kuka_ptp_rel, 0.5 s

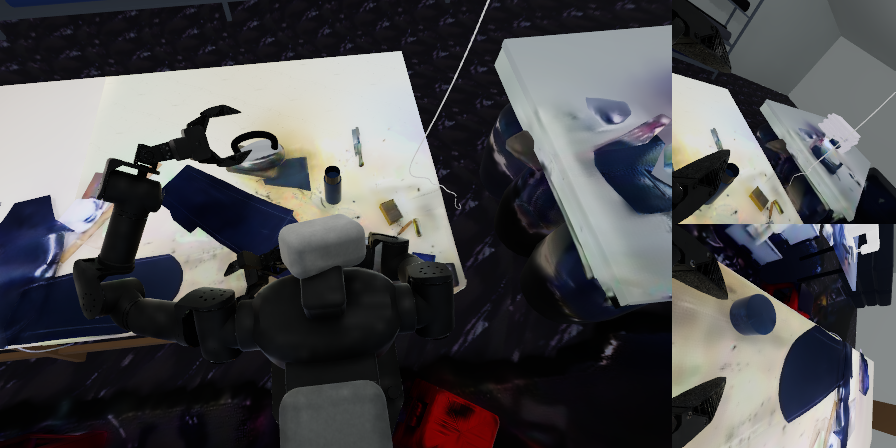R joints -43 -3 81 -95 -29 34 20, 218 337 22, -15 85 -50, 98 18 0, 92. L joints -47 66 -14 -113 38 11 -57, 493 157 469, 40 -89 -24, -70 -12 -71, 92. Camera -186 -15 1210, 46 -3 -89, -10 -99 -2

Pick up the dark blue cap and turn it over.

R: PTP_REL {A1 9.63, A2 -5.19, A3 1.24, A4 -5.13, A5 3.39, A6 -9.01, A7 -9.65}
